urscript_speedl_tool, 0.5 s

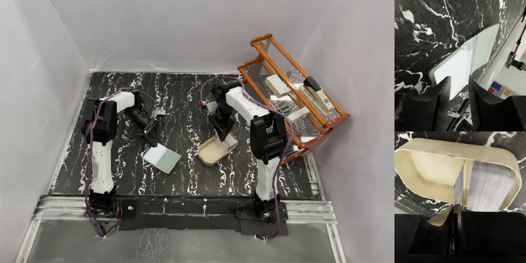R 112 842 467, -19 97 -17, 77 25 59, 1. L -188 900 467, 67 62 -40, 55 -78 -30, 23. Camera 931, 1 86 51, 100 -1 0

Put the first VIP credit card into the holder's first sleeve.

speedl(in_tool([0.001, -0.013, -0.035, -0.04, 0.03, -0.08]), a=5) # right
rq_move(255) # right
speedl(in_tool([0.000, 0.000, 0.000, 0.00, 0.00, 0.00]), a=5) # left
rq_move(195) # left
